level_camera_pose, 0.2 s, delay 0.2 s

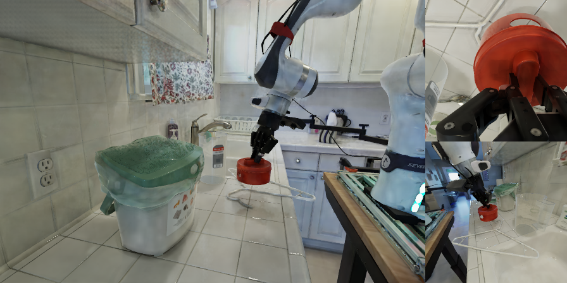R 155 217 696, -31 95 -10, 30 0 -95, 24. Camera 370, 0 22 97, 100 -1 0
R539554424469595490530500405024

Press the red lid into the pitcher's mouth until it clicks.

R529526434466594491523499403000
